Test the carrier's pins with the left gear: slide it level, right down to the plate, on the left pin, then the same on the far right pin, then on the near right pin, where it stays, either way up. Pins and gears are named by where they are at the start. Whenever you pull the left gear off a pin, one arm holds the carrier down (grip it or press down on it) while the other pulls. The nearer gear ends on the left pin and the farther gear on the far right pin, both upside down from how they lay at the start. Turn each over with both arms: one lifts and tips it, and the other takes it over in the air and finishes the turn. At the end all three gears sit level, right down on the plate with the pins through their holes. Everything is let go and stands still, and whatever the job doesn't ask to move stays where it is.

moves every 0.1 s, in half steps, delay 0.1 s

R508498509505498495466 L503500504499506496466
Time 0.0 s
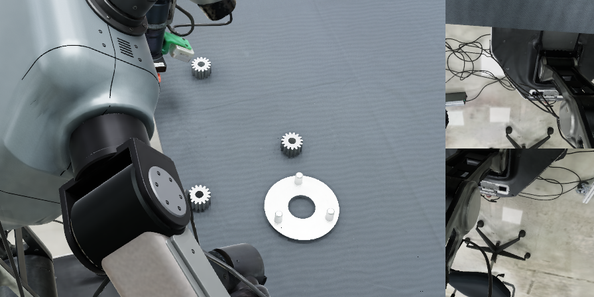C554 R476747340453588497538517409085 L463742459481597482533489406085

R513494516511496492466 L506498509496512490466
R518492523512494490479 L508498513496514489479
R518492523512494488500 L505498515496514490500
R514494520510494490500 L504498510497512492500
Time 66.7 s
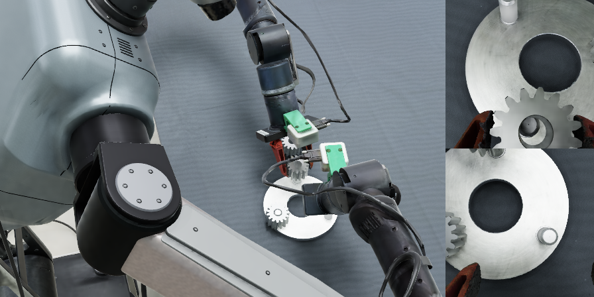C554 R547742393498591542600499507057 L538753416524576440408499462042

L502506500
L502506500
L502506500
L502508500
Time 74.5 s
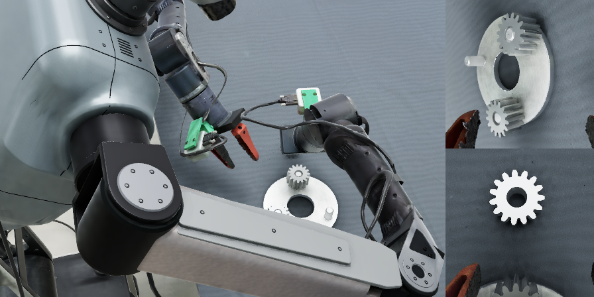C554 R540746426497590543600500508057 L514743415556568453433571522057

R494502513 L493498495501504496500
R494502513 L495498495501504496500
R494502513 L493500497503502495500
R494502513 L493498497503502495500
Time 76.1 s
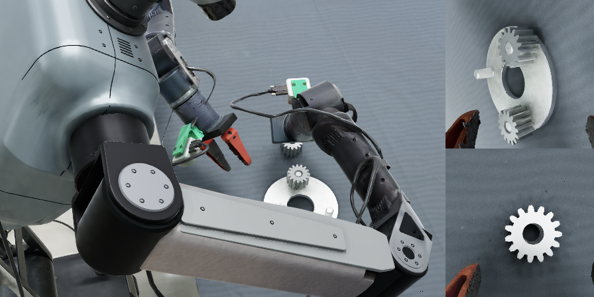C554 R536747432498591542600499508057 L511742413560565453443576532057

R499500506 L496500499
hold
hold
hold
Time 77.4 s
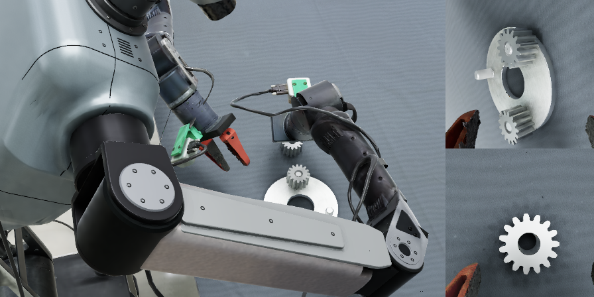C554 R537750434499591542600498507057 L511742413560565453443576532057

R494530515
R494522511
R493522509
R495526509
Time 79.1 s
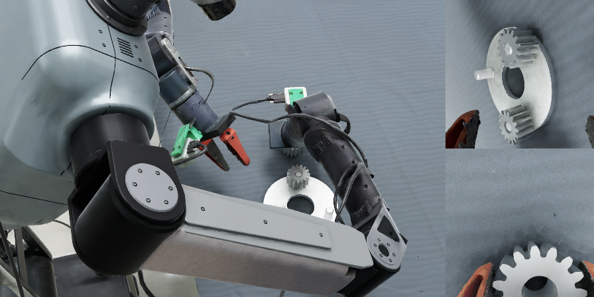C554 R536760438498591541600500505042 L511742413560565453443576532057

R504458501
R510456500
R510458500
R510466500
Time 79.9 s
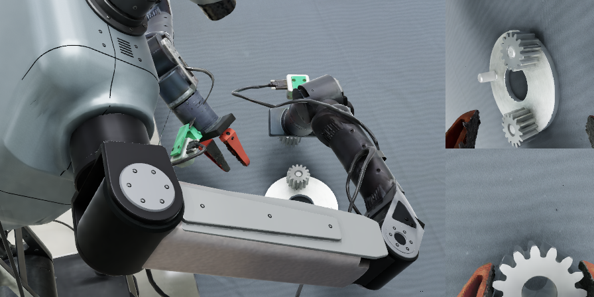C554 R535749437492592539600508503042 L511742412560564451445577533057

R515470495496510515490 L514498510505502493500
R512470486492516526490 L518496509506506489500
R517474491495512517490 L515496508505504491500
R521476490495512517490 L516498510507504493500
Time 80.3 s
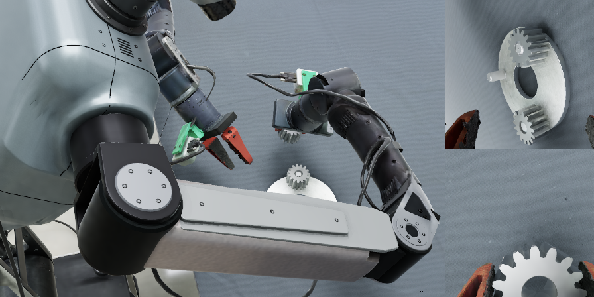C554 R536745435482591536598521496042 L513741413562562451450579537057

R514476486491514528490 L520494509510506488500
R515476481489518532490 L522492510510508484500
R521476480489518532490 L524490510510508484500
R519478479489518532490 L524494512510508486500
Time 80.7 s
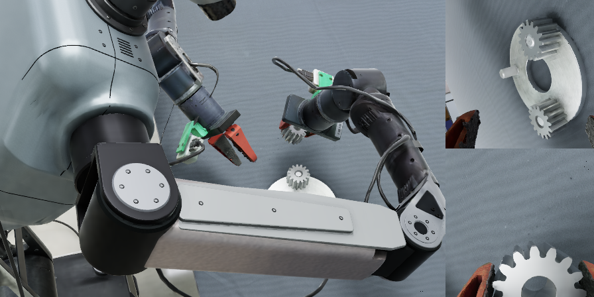C554 R536742431462587531588545482042 L516739414564558450461581545057

R517480481489520532490 L526492510510508484500
R515482479489518532490 L524492512510508484500
R512486478489518532490 L524492512510508484500
R512486476490518534490 L524492512511508484500
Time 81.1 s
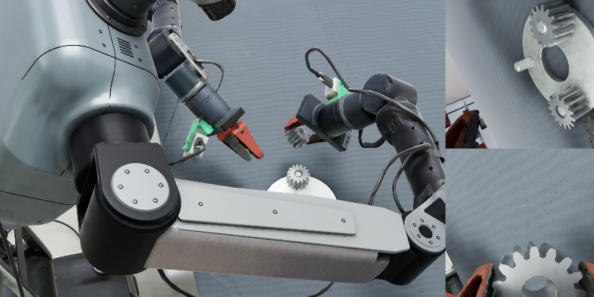C554 R536739428448580530574560469042 L520737414567554449472582550057

R510486476490518534490 L524492512511508484500
R510486476488520535490 L524490510510508484500
R509486478490518534490 L524492512510508484500
R508490485493512521490 L518496511507506491500
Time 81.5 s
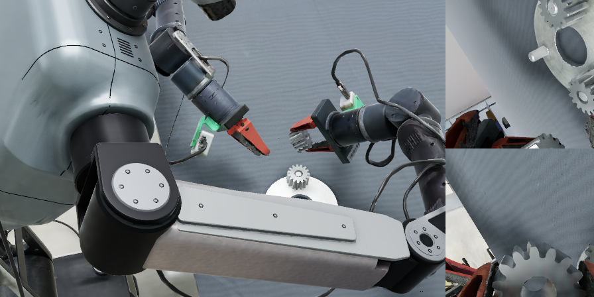C554 R537737424433568531553573456042 L523734415569550448485581557057

R506492487493510519490 L518496511507504491500
R504486485492512524490 L518494509508506488500
R506488487492512524490 L516496510507504491500
R506490485493510521490 L518496511507504491500
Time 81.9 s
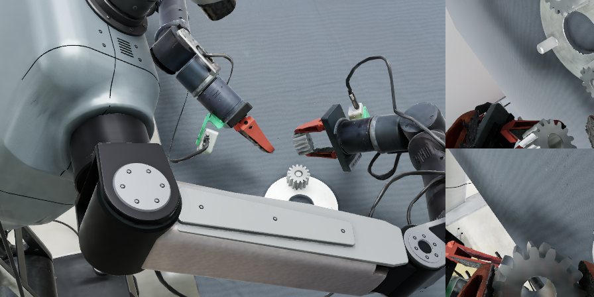C554 R538736421427559533539577450042 L526733416570548447492579560057

R506490487493510521490 L518496509507504491500
R506488487493510519490 L516496510507504491500
R504490489495510517490 L513498508507504493500
R504490489496508515490 L514498510505502493500
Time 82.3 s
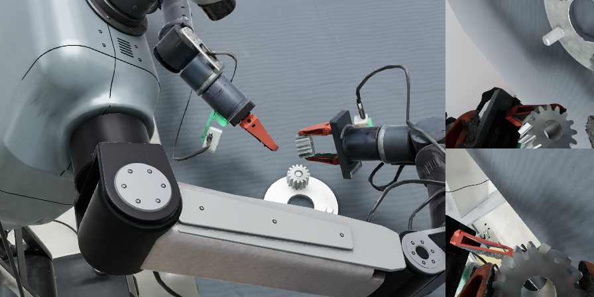C554 R538735419422551536526579444042 L528732416571546446498577563057

R504490489494508515490 L513498508505502493500
R504490489494508515490 L512498508505502493500
R505488491496506515490 L512498508505502493500
R505490491496506513490 L512498508505504495500
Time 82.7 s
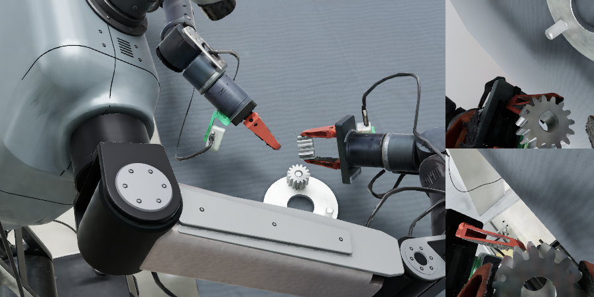C554 R538734418419545538516579441042 L529731416571544445503576565057

R505490493496506511490 L512498508503502495500
R503488491496506513490 L513498508503502495500
R505488491496506513490 L512500508505502495500
R505490491496506513490 L512498510505502495500
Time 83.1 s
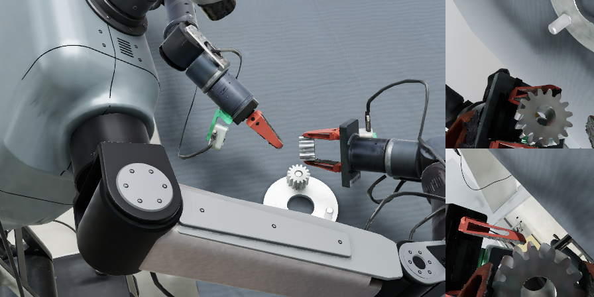C554 R539733417417540539508578438042 L530731417571543444507575566057

R505490491496506513490 L512498508503502495500
R505488491496506515490 L512498508505502493500
R505488491496506515490 L512498508505502493500
R505492493497504509490 L509500507
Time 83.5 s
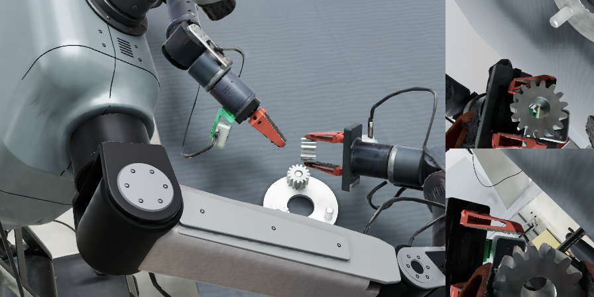C554 R539732415416534541499577436042 L531730417572541444511573567057

R501492496 L507502507
R502492498 L505502507
R504492497 L505500505
R502492498 L505502505
R502490498 L505500505
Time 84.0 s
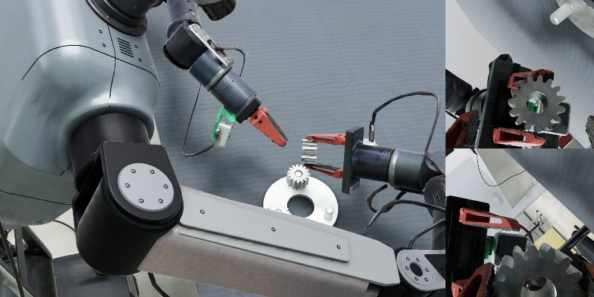C554 R539732415416533542498576435042 L532730417572541444512573568057

R502492500 L503500504
R502494500
R502496500
R500496502
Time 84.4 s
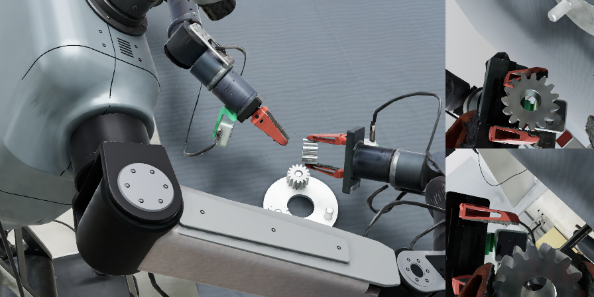C554 R539732415415533542497576435042 L532730418572541444512572568057

hold
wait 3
L511504494
L521506490502498500500
L528506485
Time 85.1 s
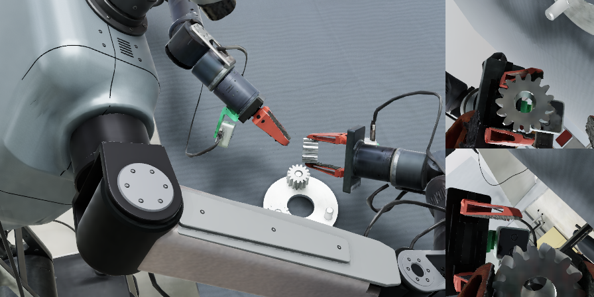C554 R539731415415533542497576435042 L534731418573541445511571569057

L525504480500500498500
L525504482502498498500
L525504482
L527502481
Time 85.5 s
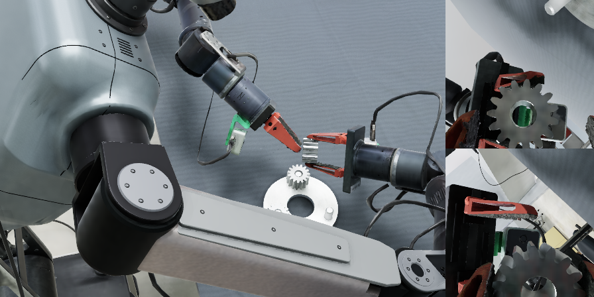C554 R539731415415533542497576435042 L539732415574541447511570570057

L524502484
L518500487
L512500490
L507500493498500500460
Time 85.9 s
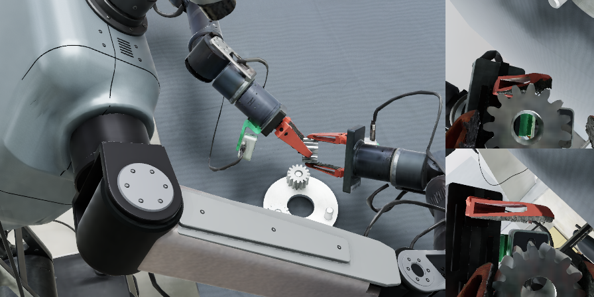C554 R539731415415533542497576435042 L543733414574541447512570571057

L503500495498500500460
L499500496498500502460
L500502498498500502460
L500500498498500502460
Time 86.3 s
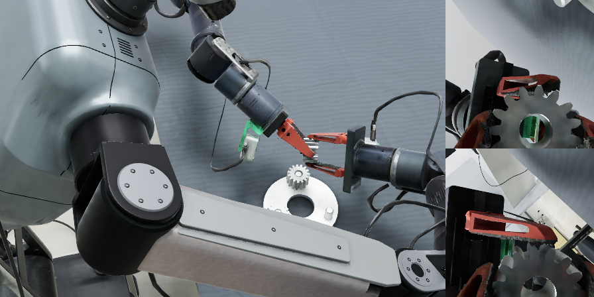C554 R540731415416533542497576435042 L544732413574541446512570570042

L500502498500500502460
R500500498502500500516
R500502498502500500516
R500502500500500500514
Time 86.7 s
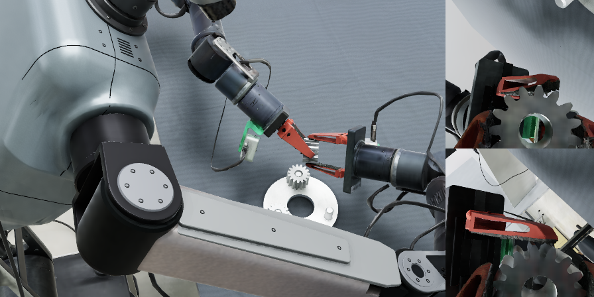C554 R539730415415532543497577436055 L544734414573543447510570571042

R502506500 L499492496
R502506500 L497490494
R500504500 L499492494
L499494496
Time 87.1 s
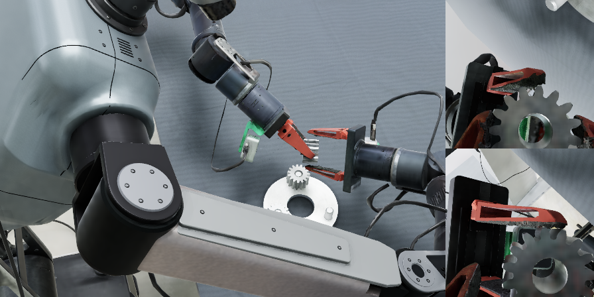C554 R539731415415532542497577436057 L544734413573542447510570570042

R509498494502500498500
R518494487
R528490483503498495500
R532490483505498493500
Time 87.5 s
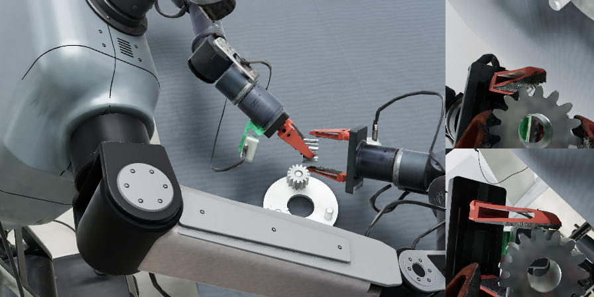C554 R542730413415533541500578437057 L544733413573542447511570570042

R530488483503500493500
R530488483503500495500
R522490486
R515496483510496486500 L504504497492492512490
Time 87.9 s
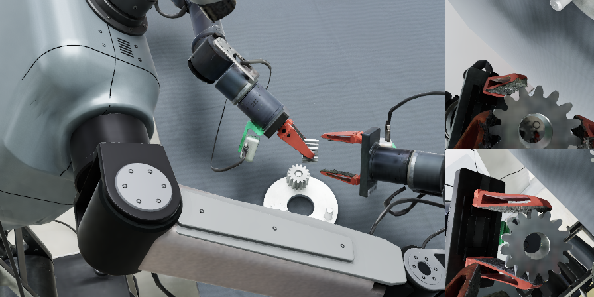C554 R546728410416535541502579439057 L544733413573542447511570570042

R508498476520490474500 L505506493486484523490
R507498470521488470500 L504508487483482529490
R507496468521488470500 L506508485483482529490
R507496468521488470500 L506508487482482527490
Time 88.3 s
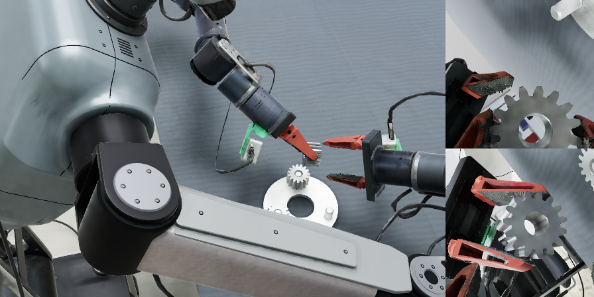C554 R547729406420544540523585452057 L545735412571550451488578561042

R507496468521488468500 L508510487484482527490
R507498468523488468500 L508512488485482529490
R507496468523488470500 L509512490485482529490
R507498466521488470500 L509510490485482529490
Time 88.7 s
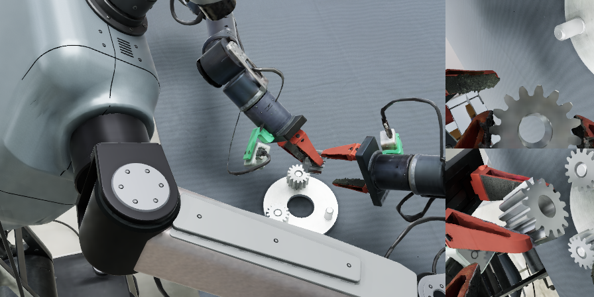C554 R547729401427556540548583472057 L545737409566559453461580546042

R507498466521488470500 L509512490485482529490
R505496469521488470500 L510510490485482529490
R505496469521488470500 L509512490485482529490
R505496469521488470500 L510510490485480529490
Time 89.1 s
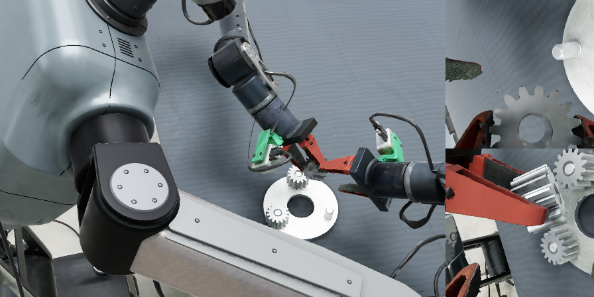C554 R547729396435563543565575488057 L546739407560565454442575532042

R505498467521488470500 L508510488485480529490
R505498467523488470500 L508510488485482529490
R505496467523488470500 L509512490485482529490
R505498467521490470500 L511512492485482529490
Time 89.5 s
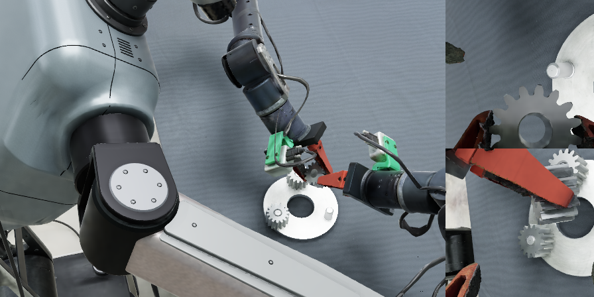C554 R547729391444568547579560507057 L547741405552572453424564514042

R505498467521490470500 L511510492485482529490
R502500465521488470500 L509510490485480529490
R500500465521488470500 L509510490485480529490
R501500467522490472500 L507512491485482529490
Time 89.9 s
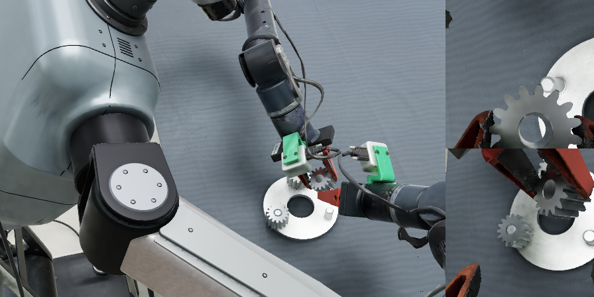C554 R548728387455571554589539524057 L548743402543576451412547496042

R499500468520490474500 L509510492484482527490
R500502474511494484500 L508508497491488518490
R498502478510496486500 L508508497492490515490
R501502482513494482500 L505508495489488520490
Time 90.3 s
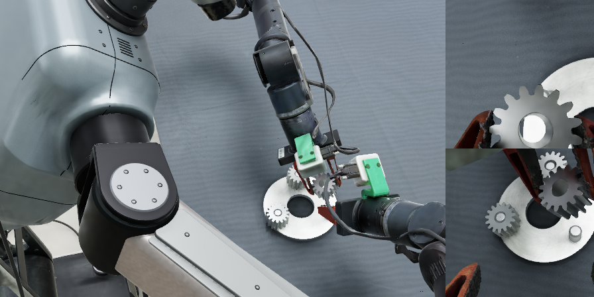C554 R549728383462571559592522533057 L549744401537577448407534484042

R498502478515492481500 L505508495489486520490
R498502478513494484500 L506508499491486518490
R499502480510496486500 L504508497491490518490
R497502482510496486500 L504506497490490516490
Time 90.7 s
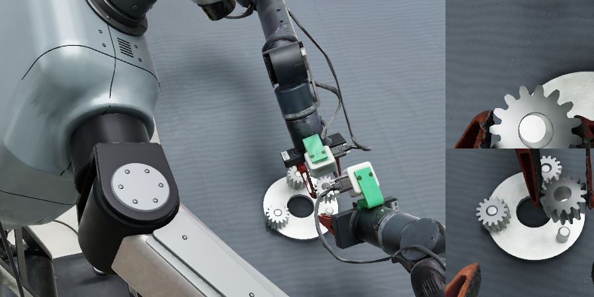C554 R549728380467570564592507540057 L549745399532578445405521475042

R497502484510494488500 L506506497492490515490
R497502484505496493500 L504506499496494511490
R496502490 L506504497494492511490
R497500496 L504506497492490513490
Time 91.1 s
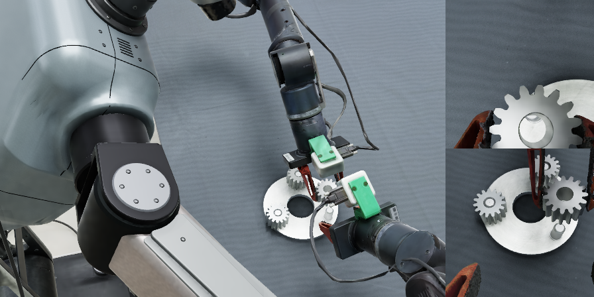C554 R549728378470569566591499542057 L550746398528577443406511468042

L504508497492490515490
L504508497492490515490
L504506497494492511490
L504506499497496507490
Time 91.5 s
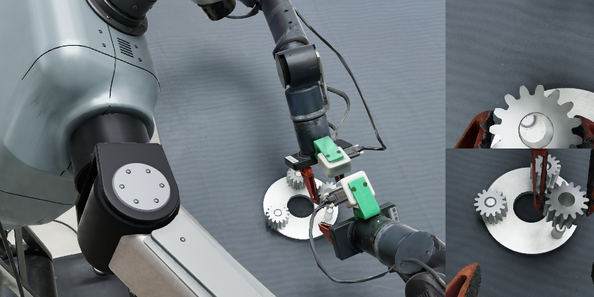C554 R549728378470569566591499542057 L550747398526577441407503463042

L500508500
L500510500
L498512498499498504490
L495514497497498505490
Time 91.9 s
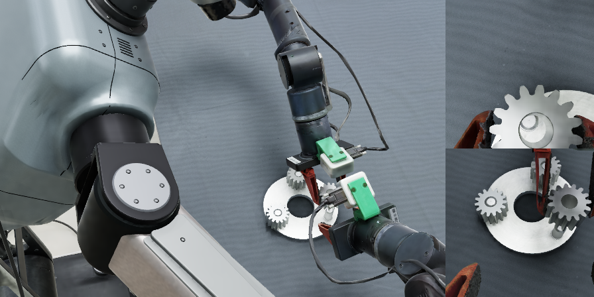C554 R549728378470569566591499542057 L551747397525577441407502463042

L496514499
L496512501
L498510502
L498508502
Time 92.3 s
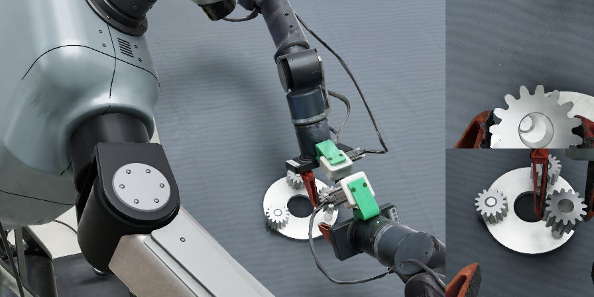C554 R549728378470569566591499542057 L550748397525576440407501462042

L498506500
L498506502
L498506500
L498504500
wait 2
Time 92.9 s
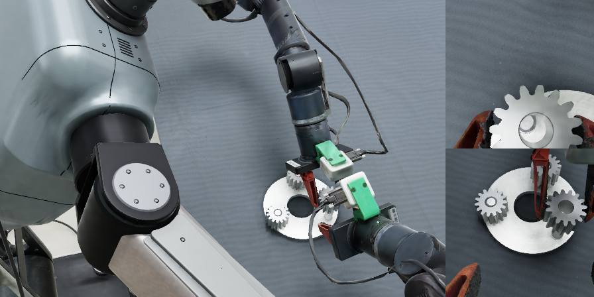C554 R549728378470569566591499542057 L550749397525576440408500462042

hold
L500504500
L502506500
L502508500
L502506500
L502506500
L500506498
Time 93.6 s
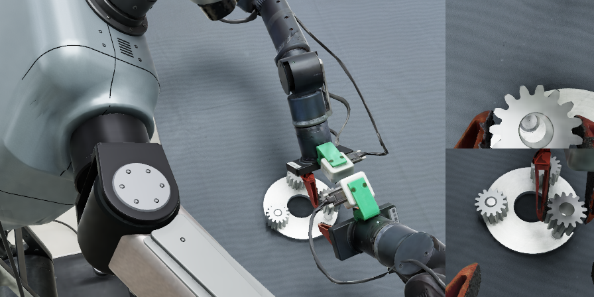C554 R549728378470569566591499542057 L551751398525576441408500462042

L500508498502500502490
L502508498
L501506496
L500506498
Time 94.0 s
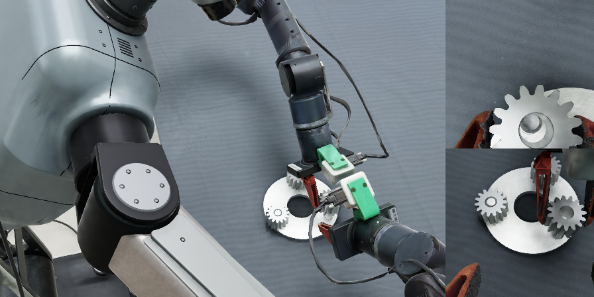C554 R549728378470569566591499542057 L551752397524577441408500462042

L498506498
L500506500
L502506498
L502506498
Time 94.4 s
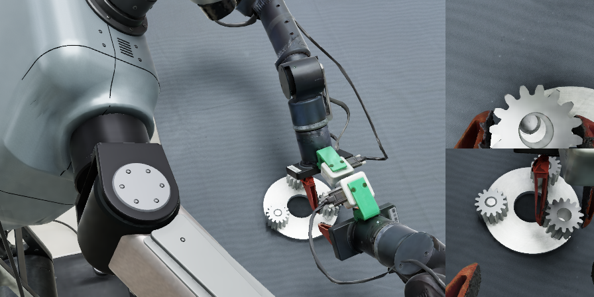C554 R549728378470569566591499542057 L551753397524577441408500462042

L500506498
L500506498
L500508500
L500510498
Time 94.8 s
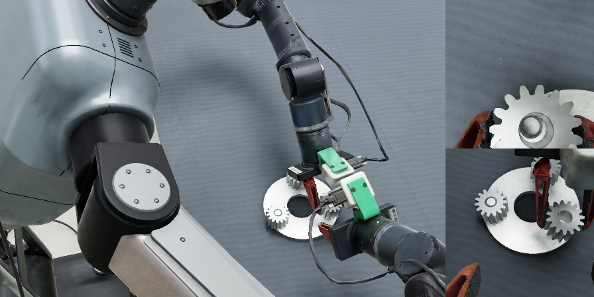C554 R549728378470569566591499542057 L552754397524577441408500462042

L500512500
L500510500
L500508500
L500508500
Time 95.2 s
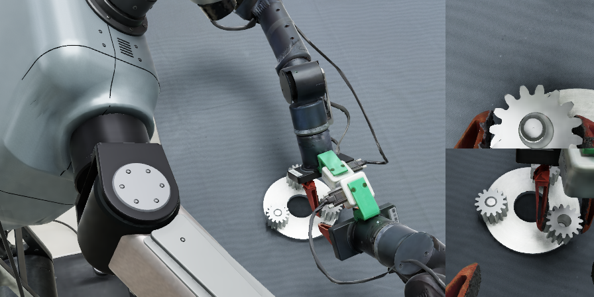C554 R549728378470569566591499542057 L552756397524577441408500462042

L500510500
L500510500
L500508500
L500506500
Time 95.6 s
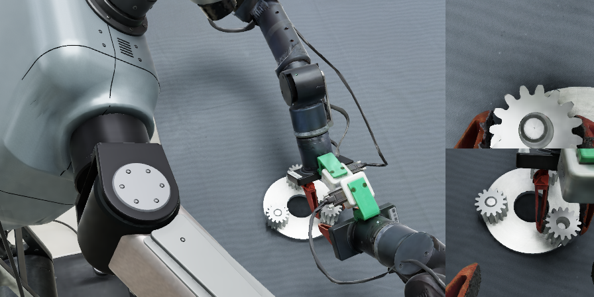C554 R549728378470569566591499542057 L552757397524577441408499462042

L500506500
L500508500
L500508500
L500508500
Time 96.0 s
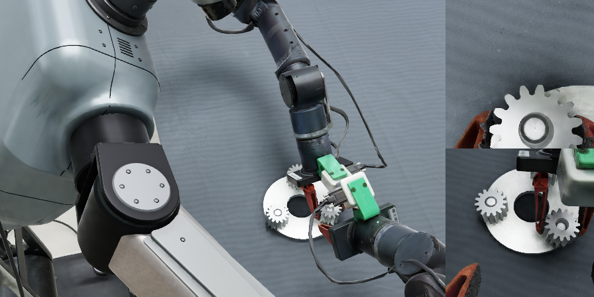C554 R549728378470569566591499542057 L552758397524577441408499462042

L500508500
L500506500
L500508500
L500508500
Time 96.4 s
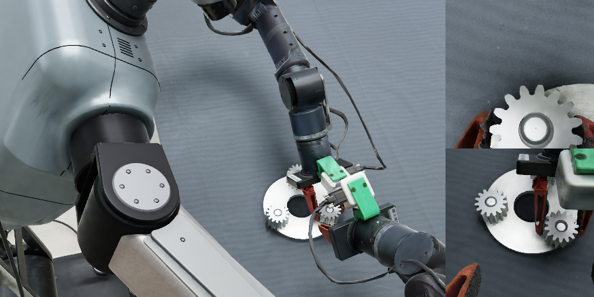C554 R549728378470569566591499542057 L552759397524577441408499462042

L500508500
L500510500
L500506500
L500504502
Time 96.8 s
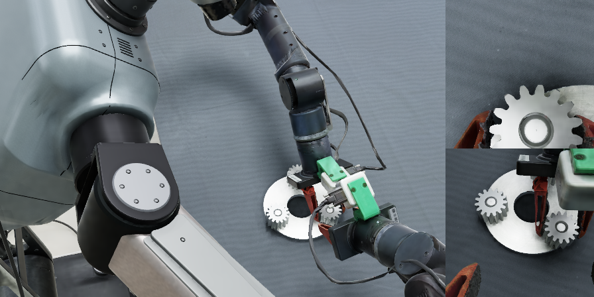C554 R549728378470569566591499542057 L552759396524577441407500462042

L500502502
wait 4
L500502502500500500517
L500502502500500500517
L500502502500500500514
hold
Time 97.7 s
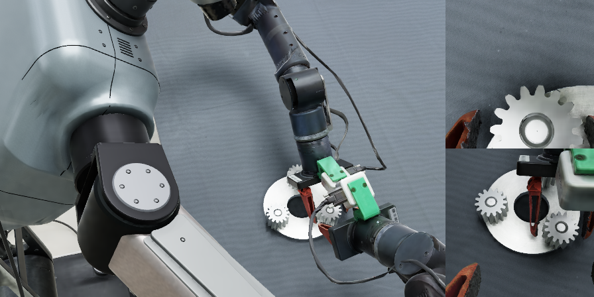C554 R549728378470569566591499542057 L552759396524577441407500462057

hold
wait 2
L493464517
L488426535
L484408560
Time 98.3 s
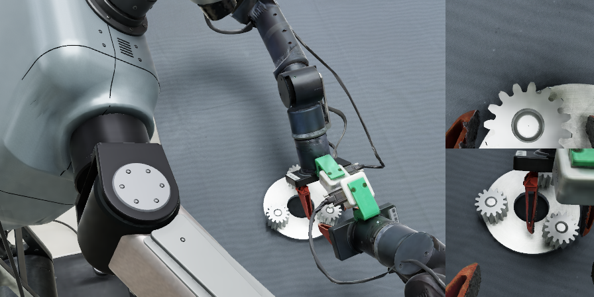C554 R549728378470569566591499542057 L549754398523576440407499463057

L482416576
L476426583
L476426583
L487452555
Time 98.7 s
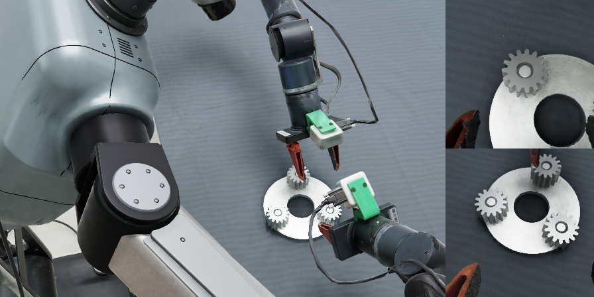C554 R549728378470569566591499542057 L545738411523576439407499463057

L498482527
L499498504
hold
hold
